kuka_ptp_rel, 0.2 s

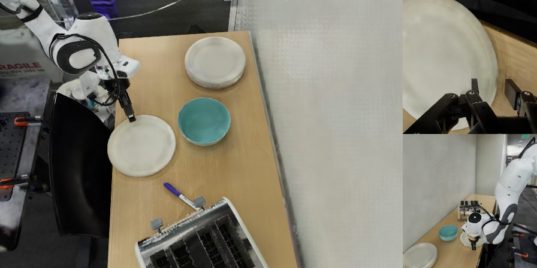R joints 55 41 -32 -132 -8 165 14, 490 114 36, 13 -37 -92, -34 86 -39, 41. Camera 701 -424 926, 3 45 -89, 100 -6 0

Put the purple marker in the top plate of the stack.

PTP_REL {A1 0.51, A2 -1.70, A3 -1.01, A4 -0.75, A5 0.39, A6 -0.54, A7 0.56}
GRIP(40.8)
